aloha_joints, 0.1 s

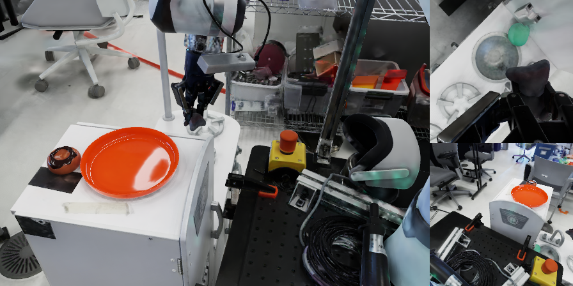R joints -12 38 -23 -112 42 134 -27, 502 -290 -66, 7 27 -96, 60 76 26, 30. Camera 231 461 555, 21 -72 -66, -96 -28 0
[-0.213, 0.656, -0.405, -1.949, 0.731, 2.336, -0.476, 0.34]

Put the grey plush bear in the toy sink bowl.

[-0.291, 0.759, -0.335, -1.880, 0.818, 2.359, -0.575, 0.00]
